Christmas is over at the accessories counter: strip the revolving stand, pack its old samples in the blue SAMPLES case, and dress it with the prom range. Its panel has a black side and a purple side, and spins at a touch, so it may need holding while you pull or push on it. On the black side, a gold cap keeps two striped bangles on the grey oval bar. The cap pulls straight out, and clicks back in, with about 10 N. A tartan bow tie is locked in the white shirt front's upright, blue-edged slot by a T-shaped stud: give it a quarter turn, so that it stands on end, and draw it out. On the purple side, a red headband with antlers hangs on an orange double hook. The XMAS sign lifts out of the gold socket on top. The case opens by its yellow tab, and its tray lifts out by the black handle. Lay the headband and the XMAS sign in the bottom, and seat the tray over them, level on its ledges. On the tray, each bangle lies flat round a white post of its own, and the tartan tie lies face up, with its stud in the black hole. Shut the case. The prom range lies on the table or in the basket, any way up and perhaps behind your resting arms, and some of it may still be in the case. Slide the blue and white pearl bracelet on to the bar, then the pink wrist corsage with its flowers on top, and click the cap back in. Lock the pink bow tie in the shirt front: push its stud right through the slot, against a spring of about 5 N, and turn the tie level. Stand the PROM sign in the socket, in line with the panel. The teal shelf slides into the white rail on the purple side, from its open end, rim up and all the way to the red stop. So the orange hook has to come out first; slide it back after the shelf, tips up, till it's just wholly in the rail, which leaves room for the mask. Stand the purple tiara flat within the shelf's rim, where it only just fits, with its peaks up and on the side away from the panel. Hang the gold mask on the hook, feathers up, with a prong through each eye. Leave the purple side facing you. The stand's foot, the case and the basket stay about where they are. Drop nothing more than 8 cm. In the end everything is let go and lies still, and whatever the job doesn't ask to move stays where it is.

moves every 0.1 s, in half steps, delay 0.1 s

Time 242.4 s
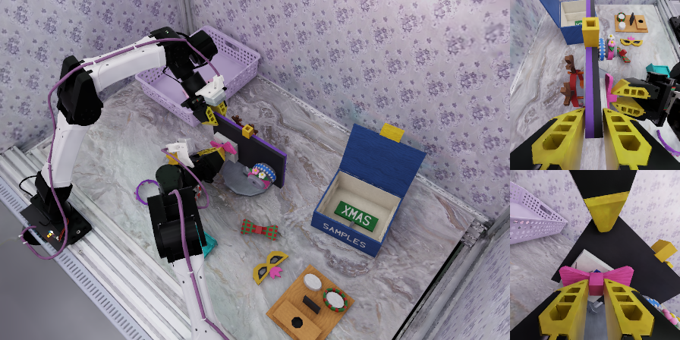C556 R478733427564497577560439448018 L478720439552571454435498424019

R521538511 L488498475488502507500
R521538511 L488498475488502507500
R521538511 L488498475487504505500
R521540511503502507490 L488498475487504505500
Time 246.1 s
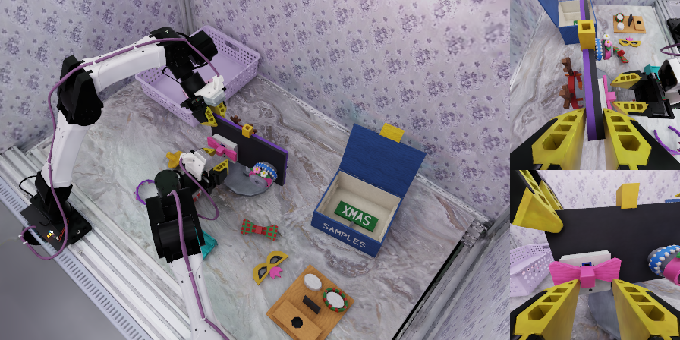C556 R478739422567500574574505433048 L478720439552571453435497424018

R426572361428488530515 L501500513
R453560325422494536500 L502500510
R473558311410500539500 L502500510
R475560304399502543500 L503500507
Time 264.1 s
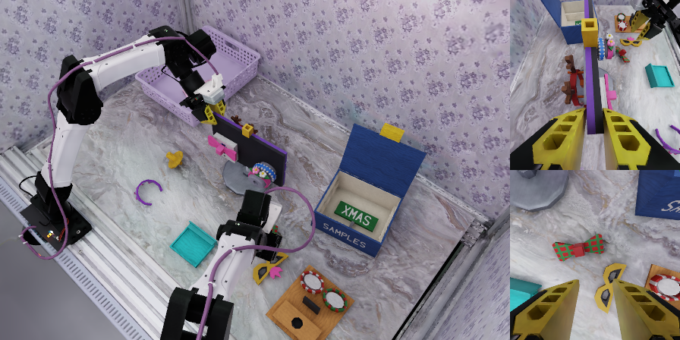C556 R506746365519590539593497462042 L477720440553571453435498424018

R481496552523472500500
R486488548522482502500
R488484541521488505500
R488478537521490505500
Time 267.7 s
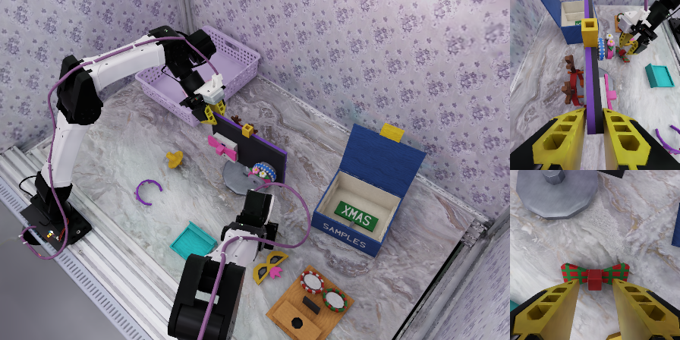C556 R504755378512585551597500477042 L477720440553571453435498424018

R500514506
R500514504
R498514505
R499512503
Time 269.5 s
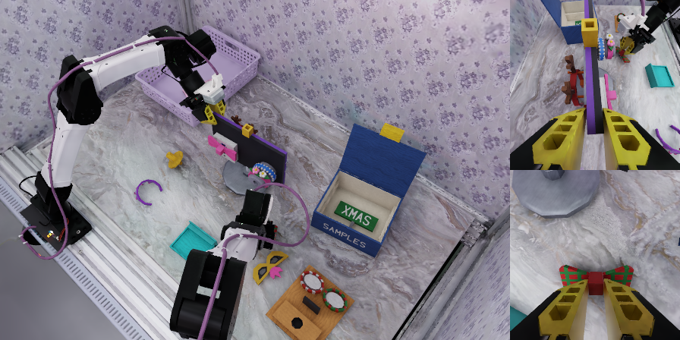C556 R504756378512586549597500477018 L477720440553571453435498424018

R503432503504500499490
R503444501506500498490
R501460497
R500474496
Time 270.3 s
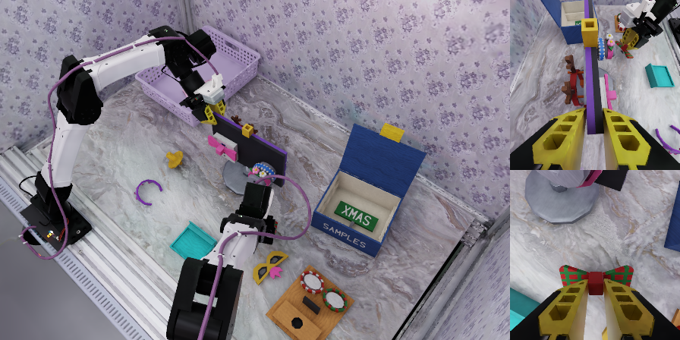C556 R504750378512587549597500477018 L477720440553571453435498424018

R503492501
hold
hold
hold
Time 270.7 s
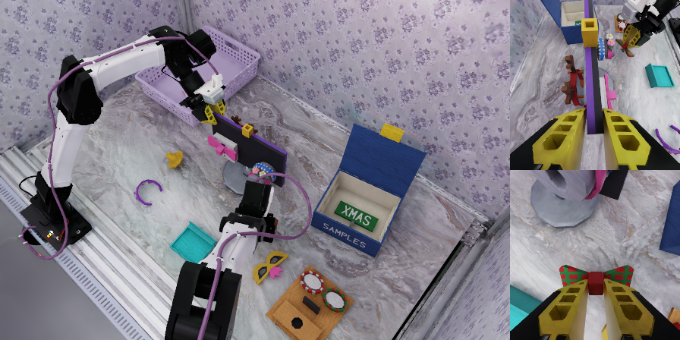C556 R504748378512586550597500477018 L477720440553571453435498424018

hold
R503504445481506507490
R504508392461512517490
R520488355457520521490
R533470344457526523490
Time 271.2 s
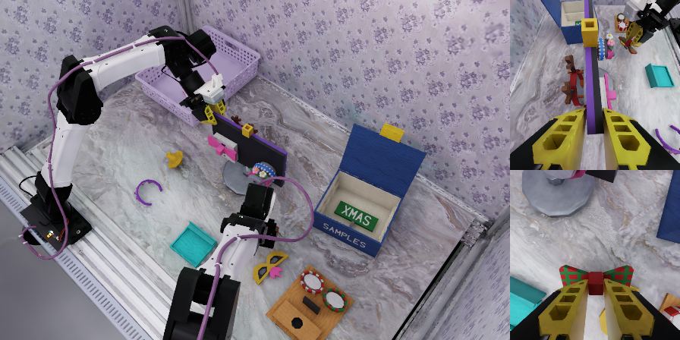C556 R506747368512591540596500471018 L477720440553571453435498424018

R538468342459528522490
R534474343460526524490
R534496342459526526490
R532508342459528528490
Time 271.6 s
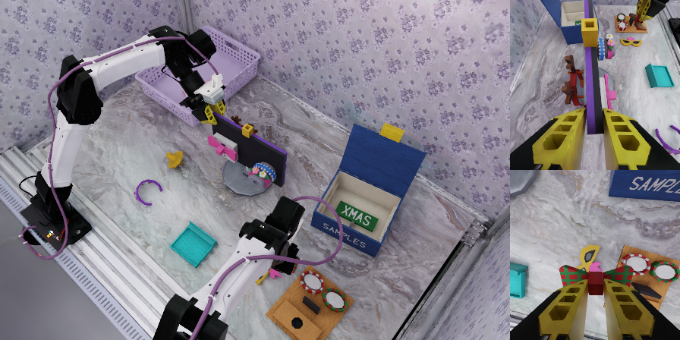C556 R517740349514596525589499454018 L477720440553571453435498424018

R534518354465528526490
R536522371473528523490
R526536400478522521490
R514548424482516520490
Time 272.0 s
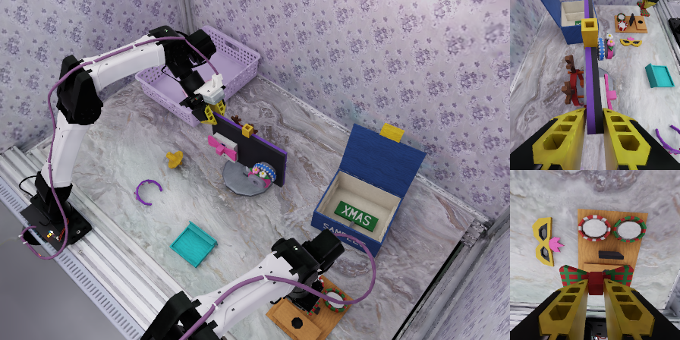C556 R527740327510599509577498436018 L477720440553571453435498424018

R492558452484506521490
R476562464486500520490
R472552477489498517490
R477538485492498514490
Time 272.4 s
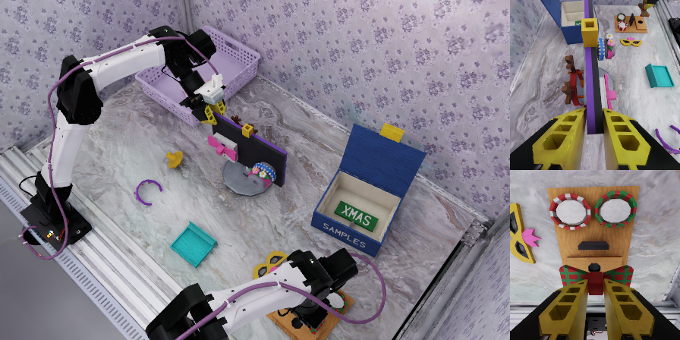C556 R528745320505600503574499433018 L477720440553571453435498424018

R485528489494500511490
R485526489494500511490
R485526489494500511490
R482526487494500511490
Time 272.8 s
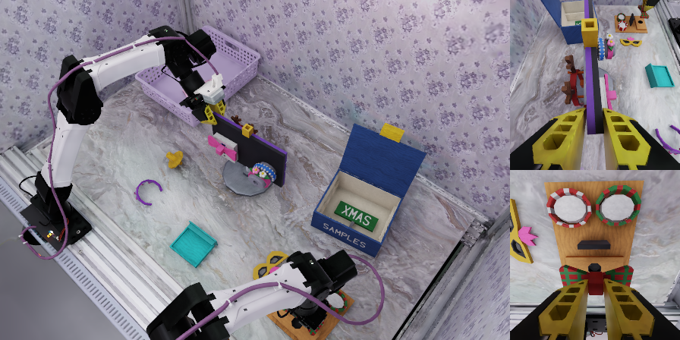C556 R528746320504600503574499433018 L477720440553571453435498424018

R485522489495500510490
R488514492496500506490
R496506495
R497502499
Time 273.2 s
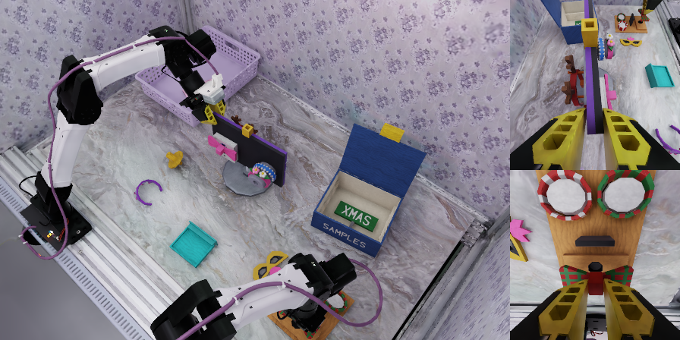C556 R527749319500600501574500433018 L477720440553571453435498424018

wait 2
R500504500502500499490
R503508501503500497490
R499512498
R497510499
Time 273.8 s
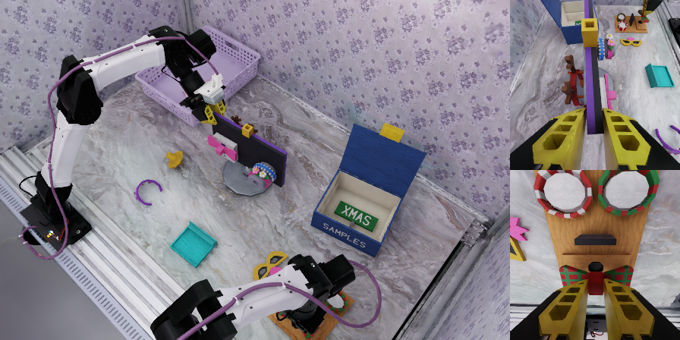C556 R526750319500600501574500433018 L477720440553571453435498424018

hold
R503496503505500496490
R506492504504500494490
R505492502505500496490
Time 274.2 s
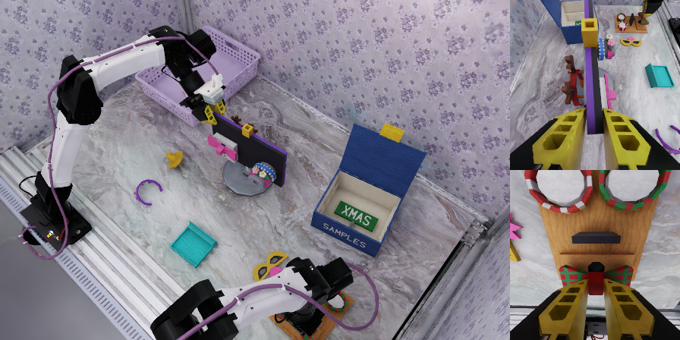C556 R525752318500600500574500433018 L477720440553571453435498424018

R503492503
R503492503
R501492504
R501494504
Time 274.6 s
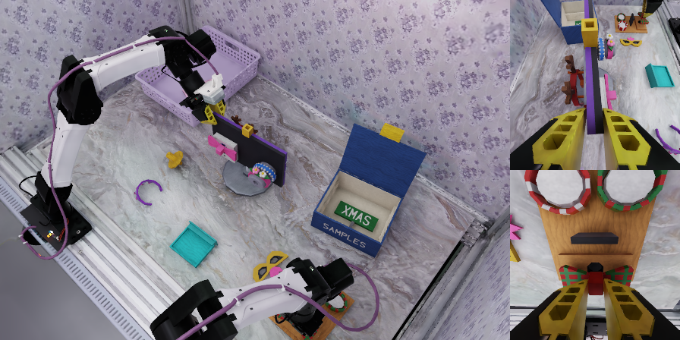C556 R526752318501600501574500433018 L477720440553571453435498424018

R501496502
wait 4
R501506504502500499490
R504510505503500497490
R502516506
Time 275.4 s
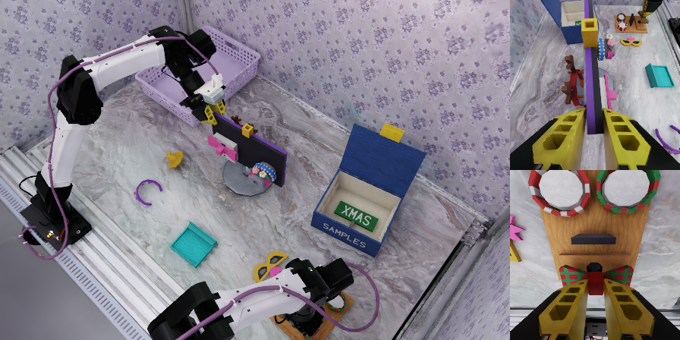C556 R526752318502600502574500433018 L477720440553571453435498424018

R502518506
R500516504502502499490
R499516503
R496512501
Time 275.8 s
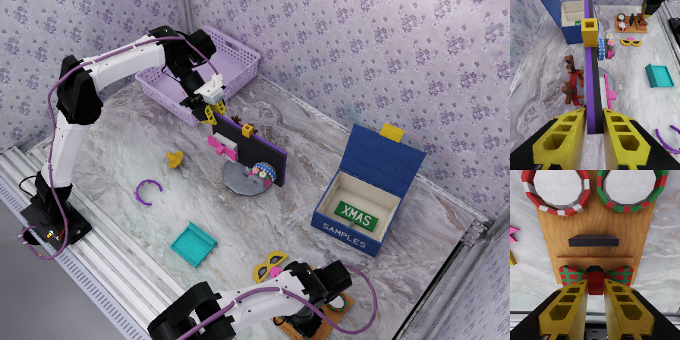C556 R526754318503600503574500433018 L477720440553571453435498424018

R497510499
R501504502
hold
hold
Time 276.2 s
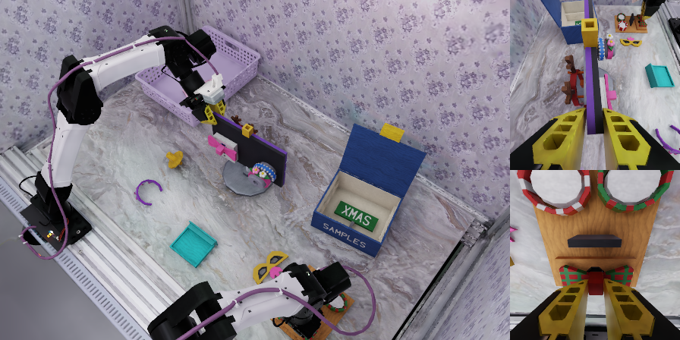C556 R526755318503600503574500433018 L477720440553571453435498424018

hold
hold
hold
hold
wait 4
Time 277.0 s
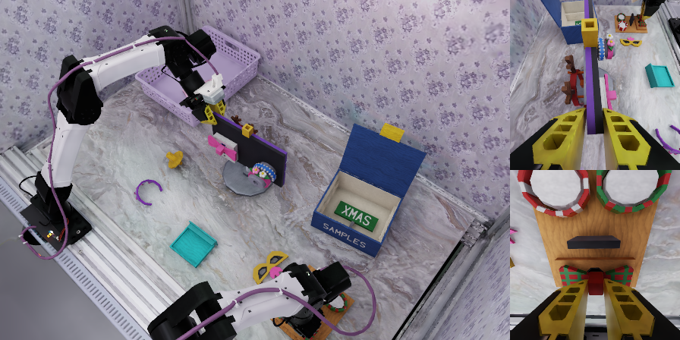C556 R526755318503600503574500433018 L477720440553571453435498424018

hold
hold
hold
hold
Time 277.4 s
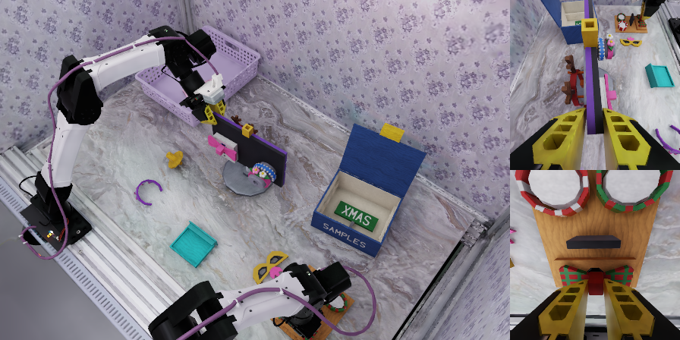C556 R526755318503600503574500433018 L477720440553571453435498424018

hold
R499500498501500502524 L503502501
R499500498501500502524 L504502505499500503500
R485500493497500508520 L505502507
R470500484492500514500 L508502510
R469472492496496512500 L505512509
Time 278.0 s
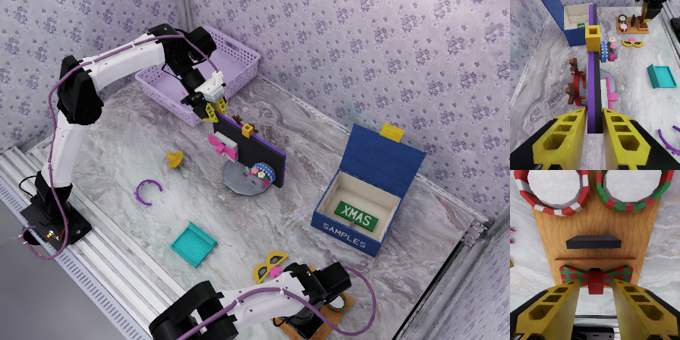C556 R526755318502600503574500432041 L479718441554571455435501424018

R471444503500494511500 L505518509496500506500
R481418539512478508525 L502520506494500507500
R494398575526464501525 L496520501494498507500
R489404611536442505513 L494518500494498507500
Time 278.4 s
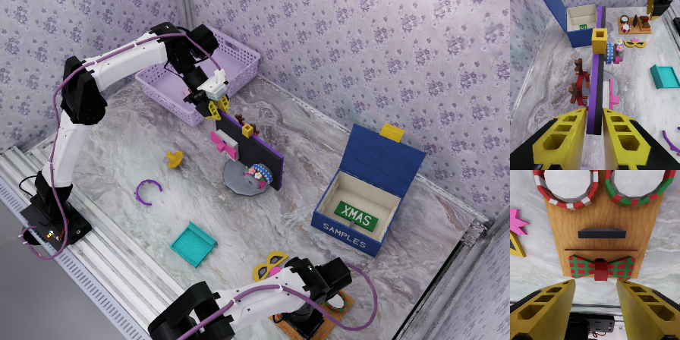C556 R524749320499600503576503435059 L480718442555571455435502424018

R478416628538426511500 L494518500494500507500
R471426642542416514500 L494518500494500507522
R470432646542412514500 L494516500494500507522
R468430645545412513500 L461506500494498517511
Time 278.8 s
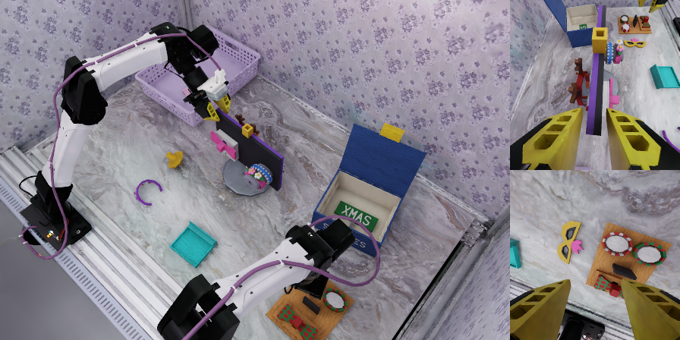C556 R525738340493598520593514466065 L480718442554571455435501424033

R468426647547410512500 L430490503495498526500
R466424646549410511500 L412484521508490538500
R464424642552410512500 L405486543525482548500
R461426639554414512500 L408516529540478566500
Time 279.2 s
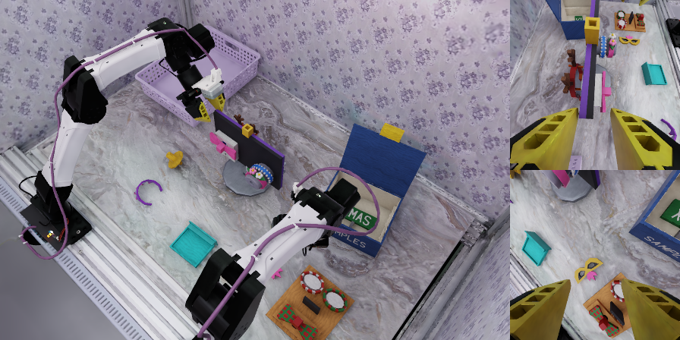C556 R524729364478591535598519511065 L474717443548575455437493422039

R461426633554416512500 L413538508551476579500
R463428628551422510500 L415550490564470585500
R465432622549430509500 L416546476576468582500
R469442599542442510500 L418538476590468566500
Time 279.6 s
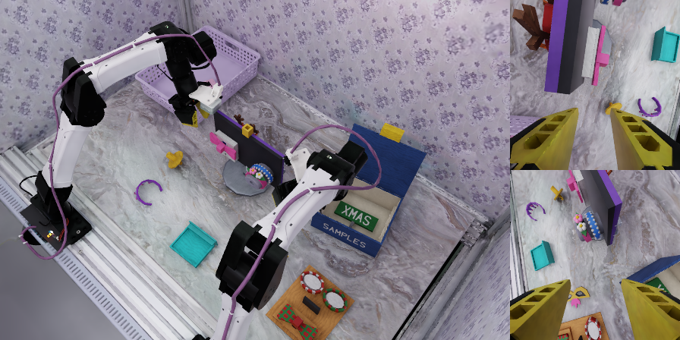C556 R523719390461580545583510554065 L461728439512597478448487415039

R468452579533452509500 L425534488601468551500
R472462556527464509500 L434534495598476533500
R476468543522472507500 L450532498595484519500
R474476523514480508500 L459532509578490509500
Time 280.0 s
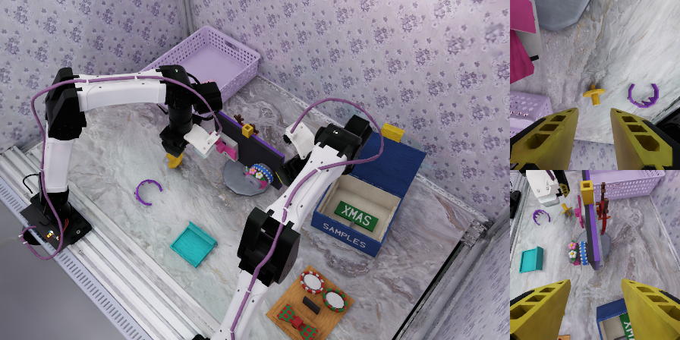C556 R524714402454574549573501568065 L450737429485598510452502412039

R476482509507486508500 L464532518563494504500
R474488499504490509500 L472518534546494497500
R477488500504492509500 L478506545534492493500
R477490502504492509500 L493488543526494490500
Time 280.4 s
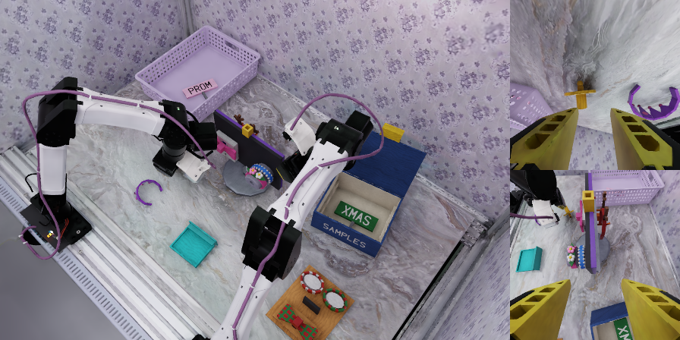C556 R523713404452573549570498571065 L443747426476592531450516415039

R477490502504492509500 L499476537524494489500
R482492503503494507500 L499472532520494490500
R487494501502496506500 L496472529519496493500
R494496500 L495472527519496493500
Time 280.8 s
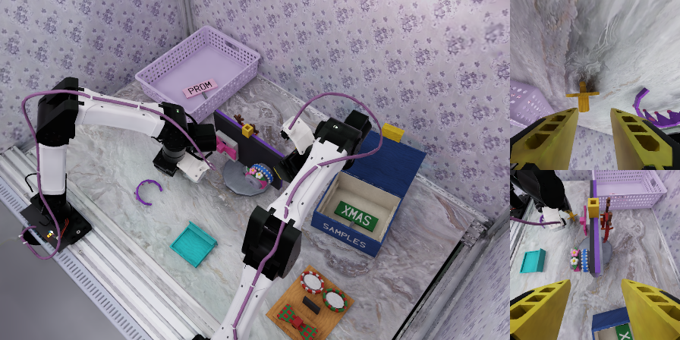C556 R521712404448570549568500573065 L443748427477592533451519415039

L495472527519496493500
L494476524515496494500
L494486517510498498500
L495496510507498502500
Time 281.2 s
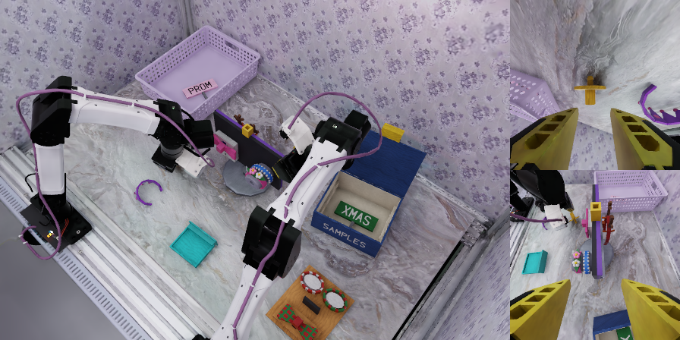C556 R520712404447569549568500574065 L443744430480590539454526415039

L497502503
hold
L499504498
L501504497
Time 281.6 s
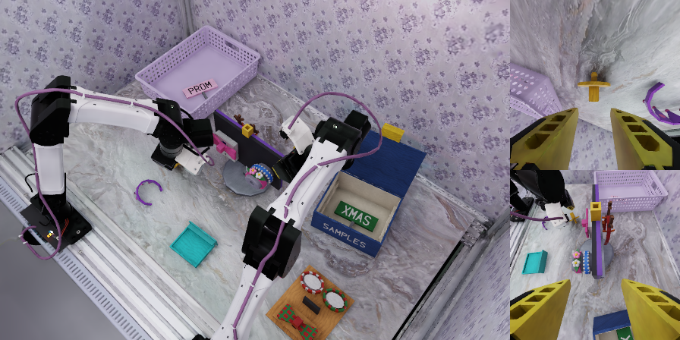C556 R520712404447569549568500574065 L442744431480589541454528416039

L500504496
L501504497
L501504497
L501504497
L501504497
L501504497
L501504497
L499504498
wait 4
R498510518503500497500 L502522512499500498500
R492520535507500497500 L505540524500500496500
R481532539506500498500 L498550529499500498500
R469546536501500502500 L490550530498500501500
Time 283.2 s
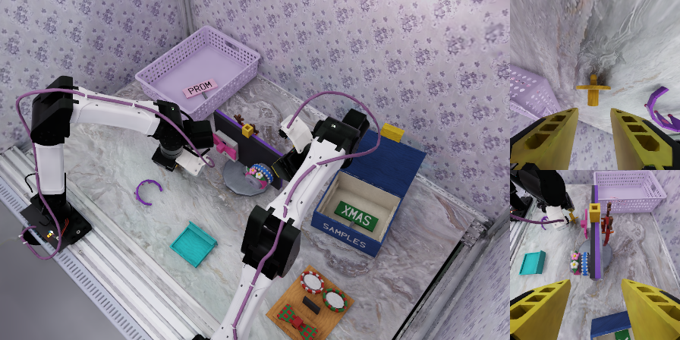C556 R519713406447569549567498574065 L442748432479589541455528415039

R470536522499500503500 L494536524
R478520515500502500500 L498526518
R490500508504502499481 L501518515
R497490503503504497481 L498518511498504501500
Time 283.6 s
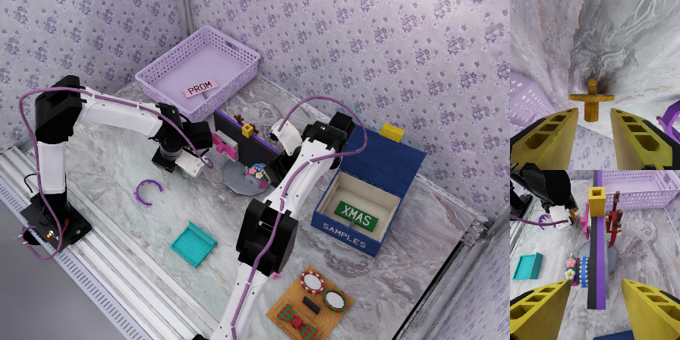C556 R514721410444569546565503576061 L440753435478589540456528414039

R500484500503504497478 L497512510
R499484498503504497487 L497508508
R497484499503502497493 L498504505
R497484497 L498504505
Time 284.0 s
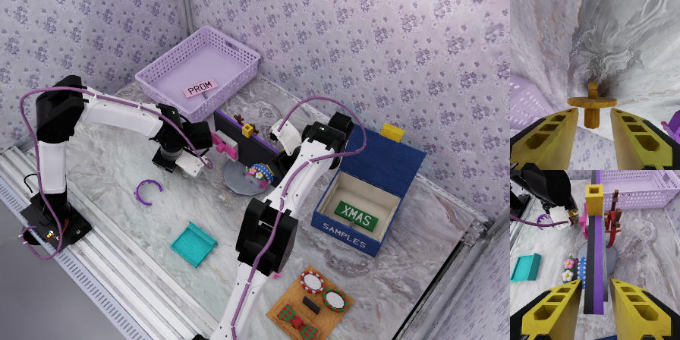C556 R514722410445569546566503575035 L440755436479589540456528415039

R497480497 L498504505
R499480496 L498504505
R499480498503502497491 L497504503
R500488500504500499491
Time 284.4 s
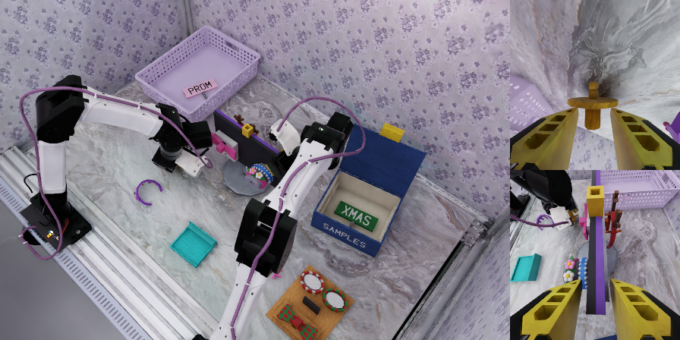C556 R514721410445569547566502575033 L440755436479589540455527415039

R500498500500500500495
R500506500
R500506500
R500506500
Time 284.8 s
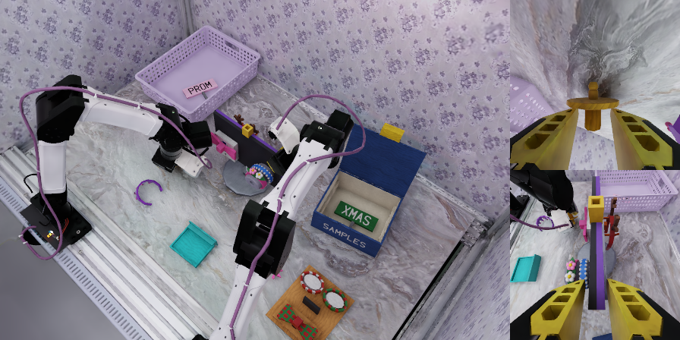C556 R514719410446569548567500575026 L440755437479589540454527415039

R500506500498500501492
R501506502500500500492
R503504501
R500506500
R500506500
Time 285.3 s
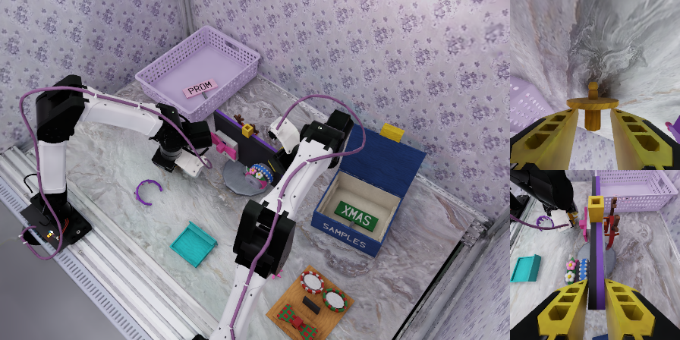C556 R514719410446569548567500575019 L440755437479589540454527415039

R500506500
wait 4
L500500500500500500460
L500498500500500500460
L500500500500500500483
L500498500501500502483
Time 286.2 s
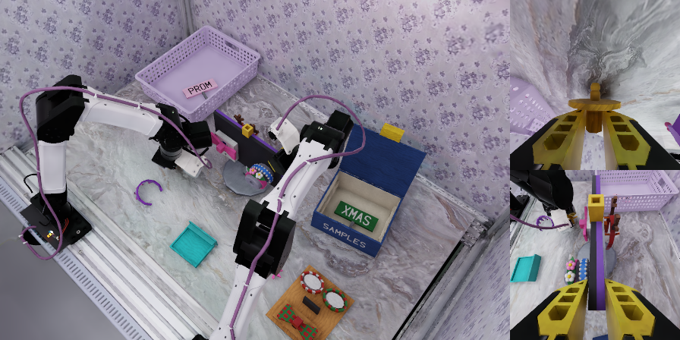C556 R514719410446569548567500575019 L440755437479589540454527415018

L500498500501500502483
L495476498
L490452495500500506490
L495442498501500504490
L503432501501500497490
L505444502
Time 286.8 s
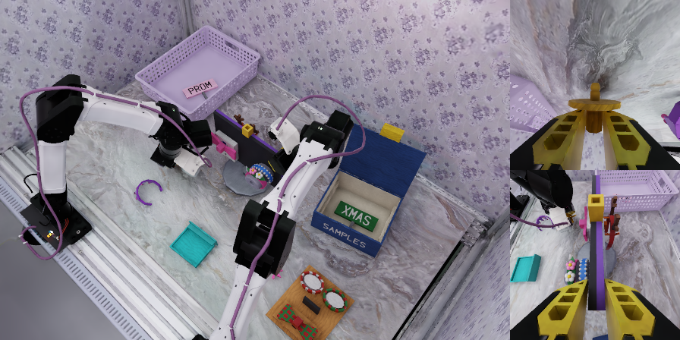C556 R514719410446569548567500575019 L439753436476589539454525415018

L503454501
L503460501
L503462501502500495490
L505462502504500494490
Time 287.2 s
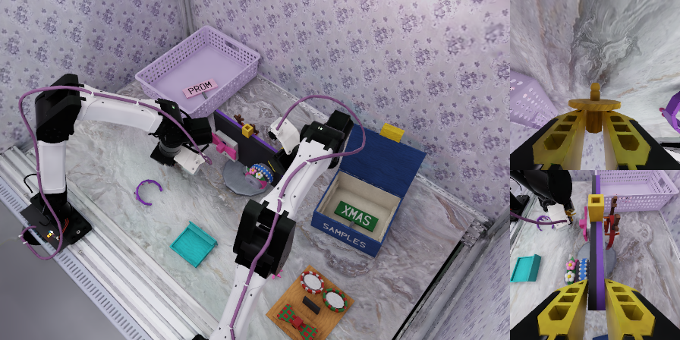C556 R514719410446569548567500575019 L439751436476589539454524415018

L505464502504500494490
L505468502504500494490
L503480501
L500492500
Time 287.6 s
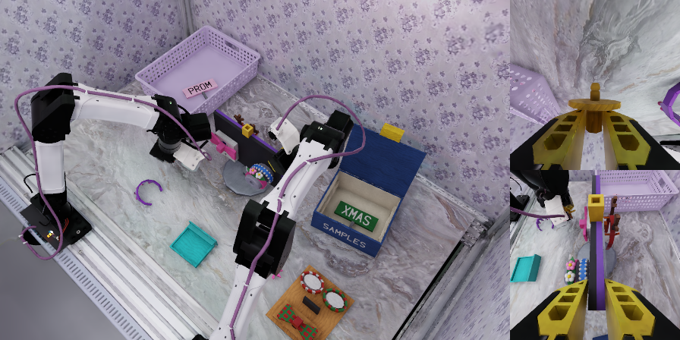C556 R514719410446569548567500575019 L440747436478589539454526415018

hold
hold
hold
hold
